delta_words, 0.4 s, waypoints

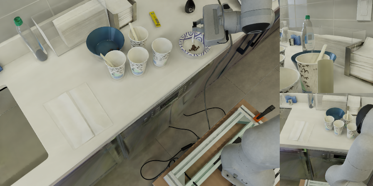R 239 631 637, -97 24 10, 10 -1 100, 10. Camera 780, 1 89 45, 100 -1 0

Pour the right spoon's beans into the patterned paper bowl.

R left 30 up 100 near 10 ccw 2 tipleft 2 close 4
